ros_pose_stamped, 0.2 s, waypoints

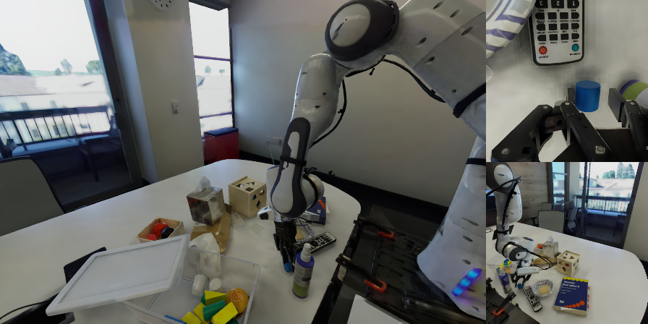R 363 61 25, -28 14 -95, -85 42 31, 44. Camera 171 536 603, 59 -72 -37, -78 -63 -2
pose: {position: {x: 0.3634, y: 0.0605, z: 0.0254}, orientation: {x: 0.521, y: -0.839, z: -0.135, w: 0.082}}
gripper: {position: 0.0439}

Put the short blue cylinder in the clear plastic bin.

pose: {position: {x: 0.3631, y: 0.0613, z: 0.0224}, orientation: {x: 0.523, y: -0.838, z: -0.135, w: 0.082}}
gripper: {position: 0.0444}
